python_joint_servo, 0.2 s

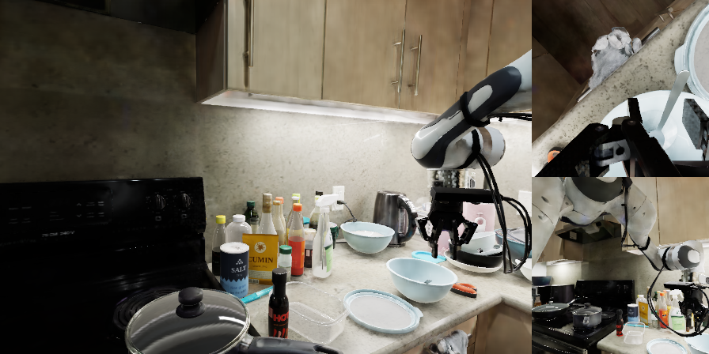R joints -18 22 -8 -101 5 118 14, 570 -265 171, -8 4 -100, 65 76 -2, 39. Camera 169 468 436, 88 -46 -11, -46 -89 2
arm.servo_j([-0.318, 0.390, -0.139, -1.757, 0.080, 2.064, 0.245])
arm.gripper.move(0.039)

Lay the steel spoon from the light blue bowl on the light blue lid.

arm.servo_j([-0.340, 0.552, -0.137, -1.530, 0.131, 1.949, 0.285])
arm.gripper.move(0.038)
